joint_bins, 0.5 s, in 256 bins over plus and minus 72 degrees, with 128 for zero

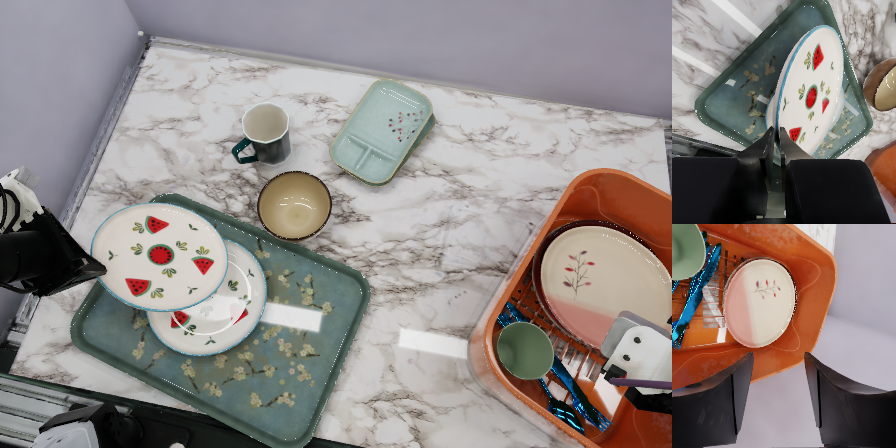R joints -21 64 72 -63 -26 -102, 281 -362 260, 64 23 -73, 76 -9 64, 60. L joints 25 68 60 -58 11 -19, 231 372 152, 43 1 -90, 61 -74 28, 6. Camera 141 -10 751, 35 8 -93, 21 -98 -1

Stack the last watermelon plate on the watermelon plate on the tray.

128 128 128 128 128 128 174 124 129 127 122 132 136 0
